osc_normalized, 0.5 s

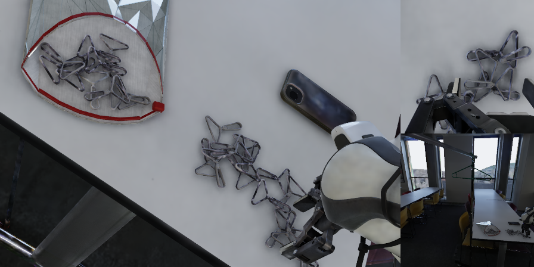R 479 -377 14, 0 1 -100, -80 60 0, 81. Camera 302 210 696, 38 -52 -76, -22 -85 47

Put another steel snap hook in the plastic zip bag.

[0.001, -0.002, 0.003, 0.000, 0.000, 0.000, -0.83]
